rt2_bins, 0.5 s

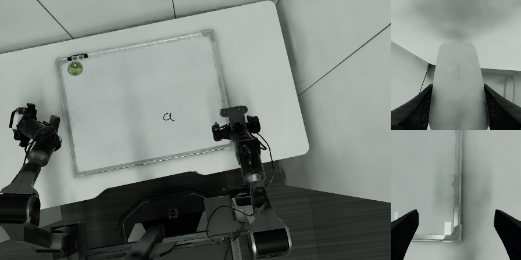R 270 -316 144, 45 1 -89, 3 -100 0, 99. L 414 383 113, 48 64 -61, -87 42 -25, 58. Camera 142 -173 1363, 10 -1 -99, -18 -98 0

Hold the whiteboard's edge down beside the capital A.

0 128 128 128 128 128 128 0 135 154 110 169 150 141 120
